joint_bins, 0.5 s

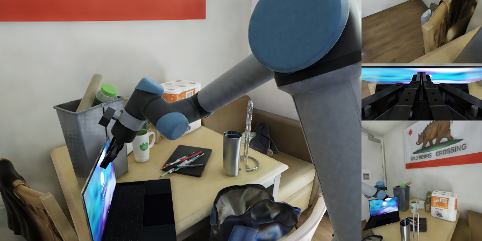R joints -167 -65 100 -149 -64 -45, 608 388 220, 25 51 -82, 90 -44 0, 1. Camera -60 508 603, 80 -48 -36, -53 -85 -3

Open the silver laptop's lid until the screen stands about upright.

129 130 125 129 128 129 0
